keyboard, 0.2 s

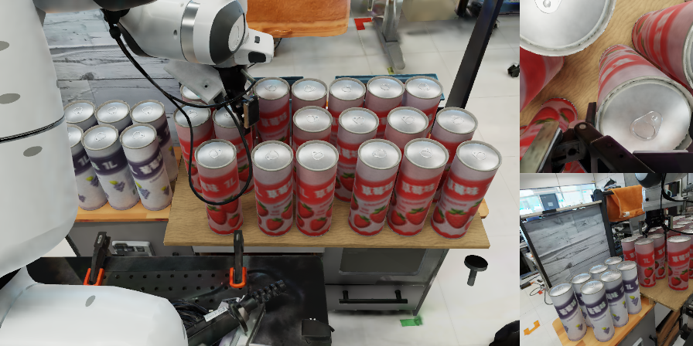R -83 658 728, -1 100 0, -68 0 73, 79. Camera 908, -3 75 67, 100 4 0

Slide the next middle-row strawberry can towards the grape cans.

> x10
